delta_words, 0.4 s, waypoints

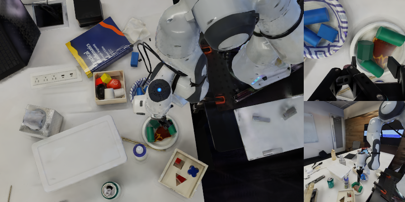R 23 1280 293, 0 100 -1, 68 -1 -74, 60. Camera 1379, 0 96 28, 100 0 0

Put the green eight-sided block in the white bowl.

R left 3 down 70 near 2 tipaway 1 cw 1 close 1
